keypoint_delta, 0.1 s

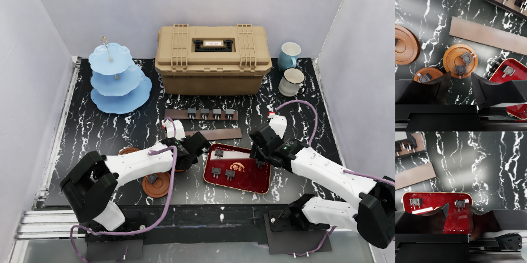R 236 873 407, 11 78 61, 98 2 -19, 47. L -64 888 388, -17 80 57, 95 -3 31, 54. Camera 946, 0 87 49, 100 0 0

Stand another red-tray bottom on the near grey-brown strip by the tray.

R502512492506499498497500499 L500500500504500501496500499
